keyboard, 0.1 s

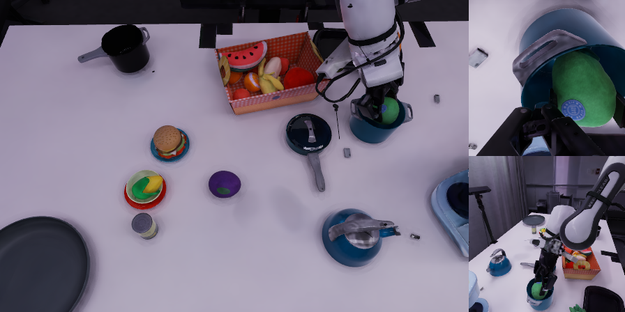R 363 637 447, 45 88 -16, 66 -21 72, 56. Camera 721, 0 89 45, 100 0 0

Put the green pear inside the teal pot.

> x40
